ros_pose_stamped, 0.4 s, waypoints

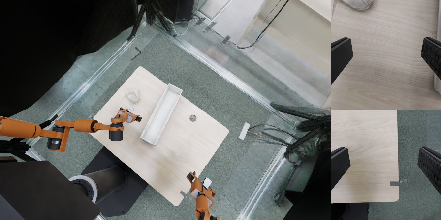R 389 -394 307, 29 1 -96, -2 -100 -2, 73. L 441 115 136, 26 16 -95, 21 -97 -11, 72. Camera 375 -192 1202, 19 15 -97, 62 -78 0
right_pose: {position: {x: 0.3893, y: -0.3940, z: 0.3066}, orientation: {x: -0.989, y: 0.013, z: -0.148, w: 0.009}}
right_gripper: {position: 0.0726}
left_pose: {position: {x: 0.4415, y: 0.1153, z: 0.1365}, orientation: {x: -0.983, y: -0.099, z: -0.138, w: 0.068}}
left_gripper: {position: 0.0721}

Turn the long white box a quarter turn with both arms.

right_pose: {position: {x: 0.3893, y: -0.3940, z: 0.3066}, orientation: {x: -0.989, y: 0.013, z: -0.149, w: 0.009}}
left_pose: {position: {x: 0.4146, y: 0.0148, z: 0.1294}, orientation: {x: -0.974, y: -0.094, z: -0.205, w: 0.019}}
